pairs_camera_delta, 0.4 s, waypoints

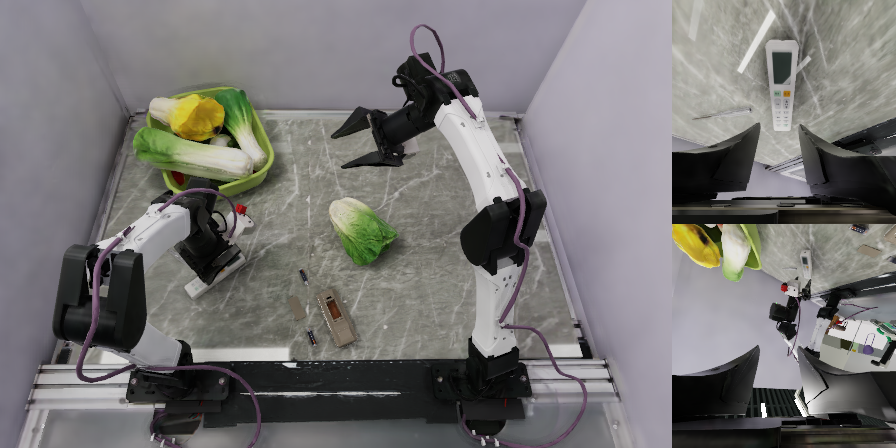R 18 -141 851, -78 36 51, 33 93 -15, 62. L -296 100 993, 5 43 90, 68 65 -34, 61. Camera 969, 3 -51 -86

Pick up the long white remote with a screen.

R: position x=-1 y=-4 z=-9 rotation rx=-2.0 ry=-1.6 rz=+1.4 grip=-1 | L: position x=+7 y=+0 z=-6 rotation rx=+0.4 ry=+3.0 rz=-0.8 grip=+1
